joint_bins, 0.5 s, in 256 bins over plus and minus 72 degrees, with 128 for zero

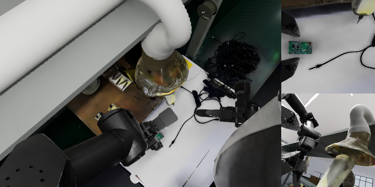R joints -14 -53 107 -110 -112 -61 68, 184 -65 220, 60 68 43, 52 9 -85, 48. L joints 78 147 39 -124 59 29 -5, 260 69 43, -8 -34 -94, -97 24 0, 48. Camera 191 226 855, 27 -29 -92, -73 -69 0

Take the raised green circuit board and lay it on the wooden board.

125 154 133 139 143 119 102 135 134 130 127 134 126 126 130 0
